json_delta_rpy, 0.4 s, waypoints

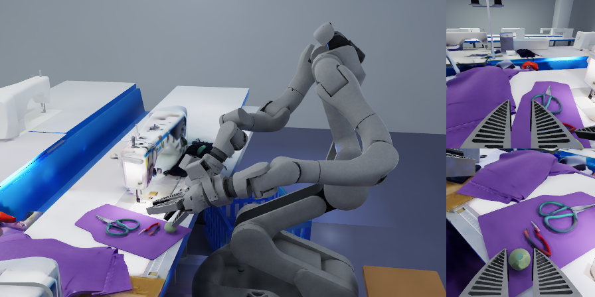R 471 376 44, 52 46 -72, 67 -75 0, 42. L 487 506 152, 92 -14 -37, -15 -99 0, 35. Camera 110 1778 810, 13 -93 -34, -99 -14 0

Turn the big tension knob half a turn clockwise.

{"right": {"position": {"x": -9.1, "y": -69.6, "z": 31.8}, "rotation": {"roll": 4.0, "pitch": -4.4, "yaw": -2.5}, "grip": 0.36}, "left": {"position": {"x": 0.9, "y": -54.9, "z": -5.2}, "rotation": {"roll": -3.2, "pitch": -3.3, "yaw": 1.8}, "grip": 0.30}}
